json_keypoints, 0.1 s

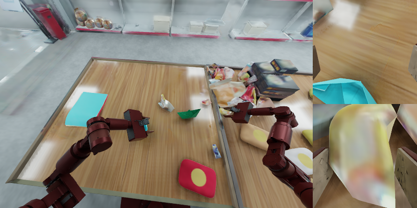R 627 -546 36, 39 34 -85, 82 -55 16, 49. L 485 32 180, 26 -61 -75, -95 -29 -9, 70. Base. Head 0 58. Camera 272 2 744, 53 -2 -85, -2 -100 1
{"right": {"points": [579.6, -587.2, 138.0, 598.2, -527.3, 30.1, 655.0, -565.0, 41.0]}, "left": {"points": [454.4, 104.6, 270.4, 442.2, 19.0, 175.8, 528.0, 44.8, 184.3]}, "base": [0.0, 0.0, 0.000], "head": [0.000, 1.012]}

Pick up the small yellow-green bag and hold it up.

{"right": {"points": [580.0, -586.7, 137.9, 601.2, -528.6, 30.4, 652.7, -562.8, 40.3]}, "left": {"points": [454.4, 104.4, 270.5, 442.9, 19.0, 176.0, 527.3, 44.3, 184.3]}}
